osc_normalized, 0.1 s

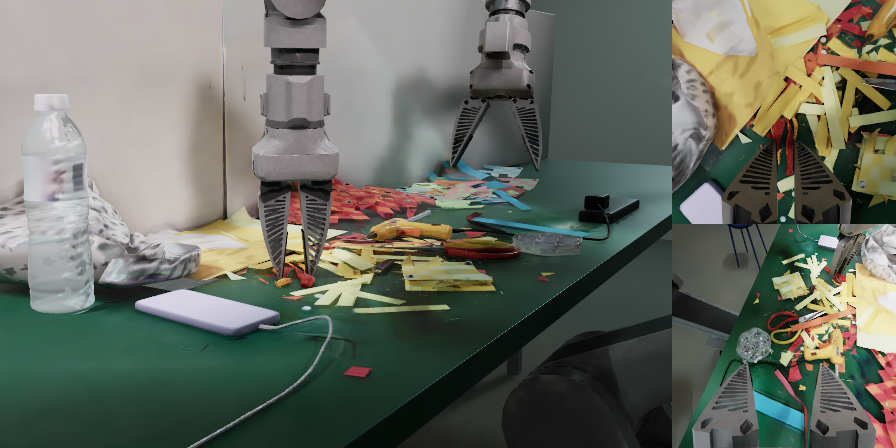R 426 -108 119, -10 36 -93, 97 25 -1, 119. L 530 279 16, 6 -6 -100, -72 -69 0, 29. Camera -28 1022 239, 55 -82 -18, -83 -55 0

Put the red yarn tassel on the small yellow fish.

[0.000, 0.000, 0.000, 0.000, 0.000, 0.000, -1.00, 0.000, 0.000, 0.000, 0.000, 0.000, 0.000, 0.64]
